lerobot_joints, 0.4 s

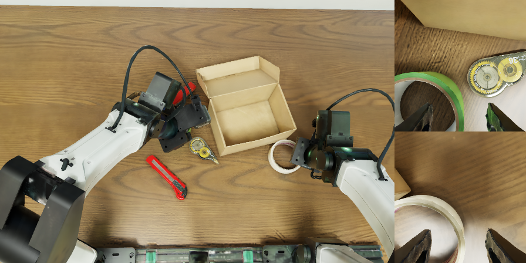R joints -4 78 33 -27 4 14, 258 -283 45, 31 -11 -94, -33 -95 0, 44. L joints -27 100 59 -28 17 38, 312 37 69, 18 -41 -89, -93 -38 -1, 44. Camera 67 30 786, 33 -4 -94, -1 -100 3
{"right_j1.pos": -4.4, "right_j2.pos": 77.7, "right_j3.pos": 33.5, "right_j4.pos": -26.7, "right_j5.pos": 4.5, "right_j6.pos": 13.9, "right_grip.pos": 48, "left_j1.pos": -27.3, "left_j2.pos": 99.9, "left_j3.pos": 58.9, "left_j4.pos": -27.7, "left_j5.pos": 17.0, "left_j6.pos": 37.6, "left_grip.pos": 48}

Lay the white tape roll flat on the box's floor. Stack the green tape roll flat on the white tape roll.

{"right_j1.pos": -4.3, "right_j2.pos": 81.2, "right_j3.pos": 29.0, "right_j4.pos": -21.0, "right_j5.pos": 3.8, "right_j6.pos": 13.0, "right_grip.pos": 48, "left_j1.pos": -27.3, "left_j2.pos": 102.3, "left_j3.pos": 55.0, "left_j4.pos": -23.6, "left_j5.pos": 15.5, "left_j6.pos": 35.8, "left_grip.pos": 48}
